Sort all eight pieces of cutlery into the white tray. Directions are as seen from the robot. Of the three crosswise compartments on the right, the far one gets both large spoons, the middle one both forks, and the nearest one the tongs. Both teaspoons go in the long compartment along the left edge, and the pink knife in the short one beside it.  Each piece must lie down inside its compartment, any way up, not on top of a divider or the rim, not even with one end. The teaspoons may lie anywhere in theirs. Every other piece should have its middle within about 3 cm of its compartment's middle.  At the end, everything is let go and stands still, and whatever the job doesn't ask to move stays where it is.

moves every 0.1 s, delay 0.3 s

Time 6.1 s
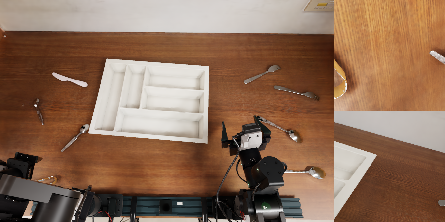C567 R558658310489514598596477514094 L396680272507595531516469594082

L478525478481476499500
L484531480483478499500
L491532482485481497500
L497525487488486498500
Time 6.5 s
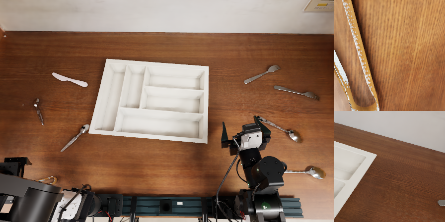C567 R558658310489514598596477514094 L387684266505599516494485599082

L497522491492492499500
L497519494495495501500
L498518496497498500500
L500514497497499500500
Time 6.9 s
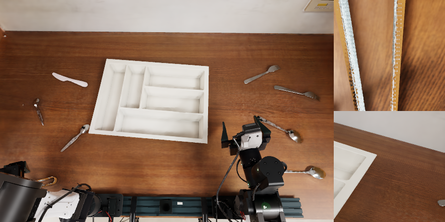C567 R558658310489514598596477514094 L384693262504600504476497597082

L500512498
L499511498
L499511498498499500500
L499511498
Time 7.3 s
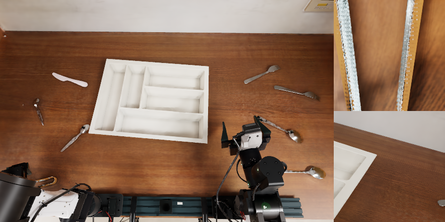C567 R558658310489514598596477514094 L383698261503600502474499596082

L499511498
L500510498
L500510498
L501510498
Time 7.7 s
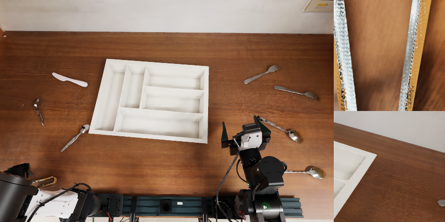C567 R558658310489514598596477514094 L382700261502600502473499596082

L501510498
L501510498
L501510498
L501510498
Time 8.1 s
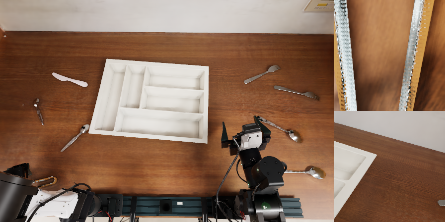C567 R558658310489514598596477514094 L382700261502600501471499596082

L501510498
L501510498
L501510498
L501510498
L501510498
L501510498
L501510498
L501510498499501499460
L501510498499501499460
L504508500500502498460
L505508501501502498460
L506508501501502497469
L506508502501502497486
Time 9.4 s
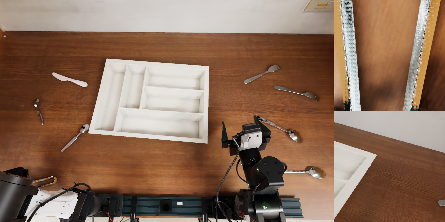C567 R558658310489514598596477514094 L381700260500600499471500596043

L506508502501502497486
L506508502501501497486
R504499499497501502500 L498495503502501501490
R508498498495502505500 L491482505503502505490
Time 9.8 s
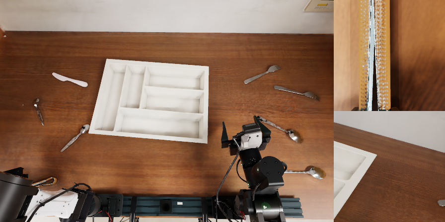C567 R558658310489514598596477514094 L380700260499600499472501596015

R509493497495502506500 L485474506503502507490
R508486495495501510500 L489463512503507508490
R508482494495501512500 L494457518502512507490
R506482495496500511500 L497461519502514507490
R503483495496498511464 L500463523502515507490
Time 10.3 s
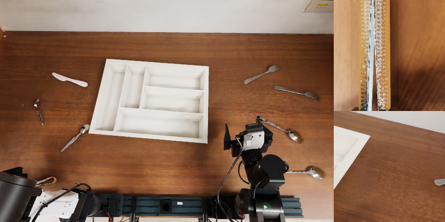C567 R562663309493523597597481511094 L381697261498600500472499596015

R503485495496498511464 L506464524502516505490
R503485495496498511484 L510462527502518505490
R499484496498497508500 L503468522502514506490
R500484496498498508500 L505469523503514506490
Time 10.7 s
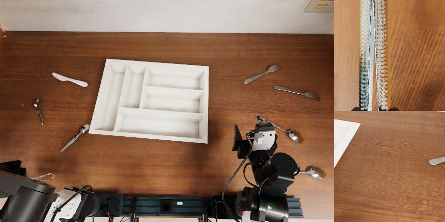C567 R566663307496531595599492507067 L385687265497600501484499599015

R502485496497499508500 L510468525502515505490
R506486496496500509500 L515465529503517505490
R502485498498499507500 L508470524503513506490
R504486497497500508500 L511480525503515505490
